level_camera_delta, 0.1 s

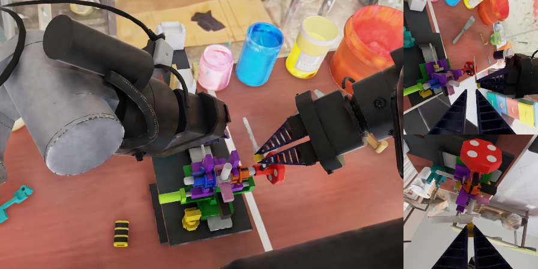R 169 527 308, -68 73 -5, 38 30 -87, 11. L 91 477 309, 63 67 39, 73 -68 0, 17. Camera 856, 11 83 54, 99 -14 0

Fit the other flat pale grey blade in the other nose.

R469478486496508506489 L501500500500500500499
